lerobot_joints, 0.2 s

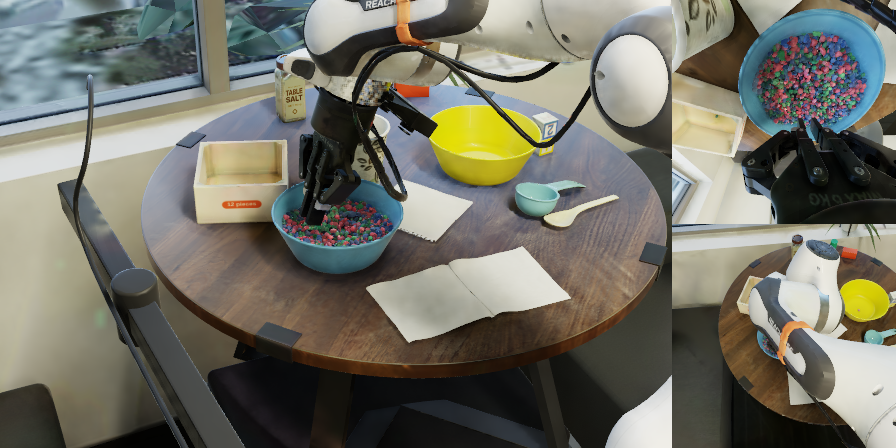R joints -16 15 31 -104 12 120 -90, 601 205 77, -4 32 -95, -99 -12 0, 16. Camera -415 506 759, 79 -26 -55, -31 -95 0
{"j1.pos": -15.5, "j2.pos": 15.5, "j3.pos": 30.8, "j4.pos": -103.8, "j5.pos": 12.2, "j6.pos": 119.8, "j7.pos": -89.6, "grip.pos": 19}

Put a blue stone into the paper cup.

{"j1.pos": -15.8, "j2.pos": 16.2, "j3.pos": 30.7, "j4.pos": -103.9, "j5.pos": 12.6, "j6.pos": 120.3, "j7.pos": -90.1, "grip.pos": 19}
